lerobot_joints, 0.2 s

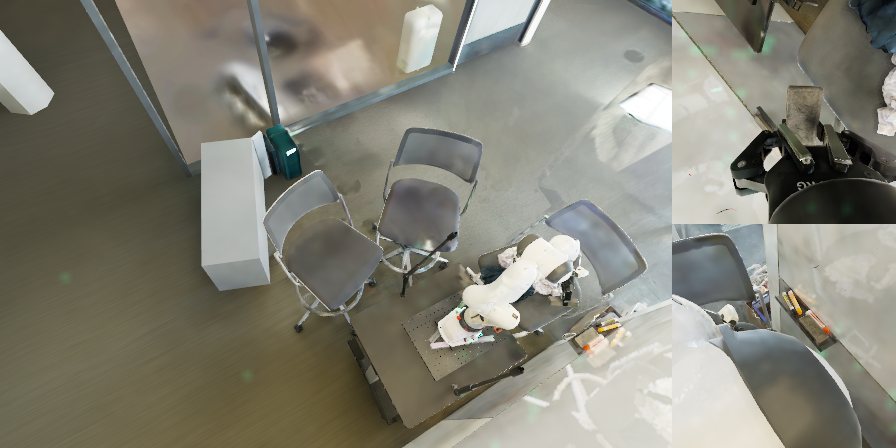R joints 29 20 -26 -126 -39 119 73, 478 -118 156, -22 -68 -70, 60 47 -64, 51. Camera -826 -131 1980, 20 44 -87, 91 -42 0
{"j1.pos": 29.4, "j2.pos": 19.6, "j3.pos": -26.4, "j4.pos": -126.0, "j5.pos": -39.0, "j6.pos": 118.7, "j7.pos": 72.8, "grip.pos": 58}

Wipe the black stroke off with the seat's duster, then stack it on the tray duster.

{"j1.pos": 31.7, "j2.pos": 20.3, "j3.pos": -28.0, "j4.pos": -123.5, "j5.pos": -49.0, "j6.pos": 110.0, "j7.pos": 68.9, "grip.pos": 13}
